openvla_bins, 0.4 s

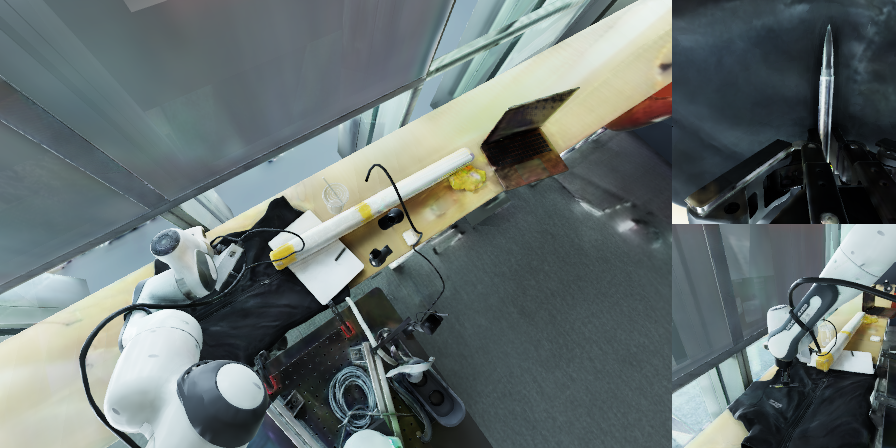R -400 151 960, -1 33 95, -42 86 -30, 12. Camera 986, 2 -33 -94

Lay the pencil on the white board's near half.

128 128 128 128 128 128 0
